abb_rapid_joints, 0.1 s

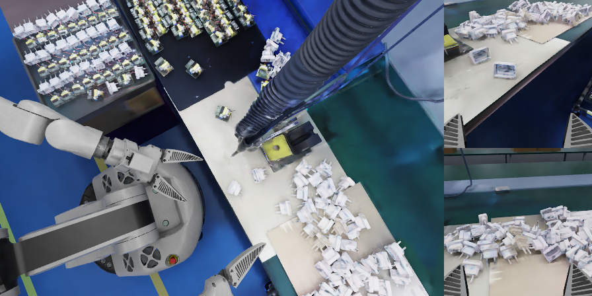R joints -68 1 0 -102 0 -54 -1, 511 -228 133, 90 -1 -44, -1 -100 0, 119. L joints 57 49 51 -99 -51 24 -1, 387 51 26, 65 -54 -53, -64 -77 0, 119. Base. Camera 471 12 710, 5 14 -99, 94 -33 0
T_ROB_R: MoveAbsJ [-68.4,0.5,-0.3,-101.7,-0.1,-53.9,-1.1], vmax, fine, tool0;
T_ROB_R: g_MoveTo 118.7;
T_ROB_L: MoveAbsJ [57.3,49.3,50.7,-99.4,-51.5,24.1,-0.9], vmax, fine, tool0;
T_ROB_L: g_MoveTo 119.1;
Set_base [0.0,0.0,0.0];

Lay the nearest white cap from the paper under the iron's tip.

Set_base [9.2,3.3,-0.8];
